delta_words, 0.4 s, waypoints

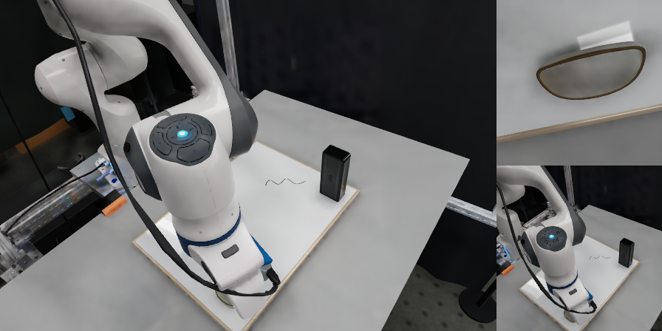R -88 491 272, 0 100 0, 53 0 -85, 79. Camera 582, -7 68 73, 100 10 0

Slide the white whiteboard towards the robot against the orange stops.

R right 79 up 3 cw 30 open 1
